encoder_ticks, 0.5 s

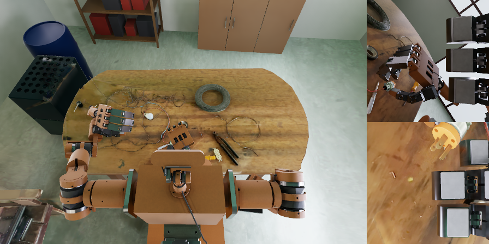R joints 116 -96 -146 -84 -55 33 58, 420 63 38, -3 -4 -100, -91 42 1, 15, tips -139 -54 128, -139 -96 114, -88 -100 114, -68 -127 103. L joints -135 -69 -83 31 -149 -141 -75, 387 312 275, 15 -63 -77, 25 -73 64, 35, tips -135 63 125, -133 105 123, -108 131 123, -81 152 113. Camera -196 -31 1283, 53 3 -85, 1 -100 -3
3368,959,386,1090,1419,2425,2704,15,-139,-54,128,-139,-96,114,-88,-100,114,-68,-127,103,516,1268,1101,2405,352,438,1193,35,-135,63,125,-133,105,123,-108,131,123,-81,152,113

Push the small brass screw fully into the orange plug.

3347,955,398,1104,1395,2395,2719,14,-139,-54,128,-139,-96,114,-88,-100,114,-68,-126,102,516,1268,1101,2405,352,438,1193,34,-135,64,124,-133,105,122,-108,131,123,-81,152,113
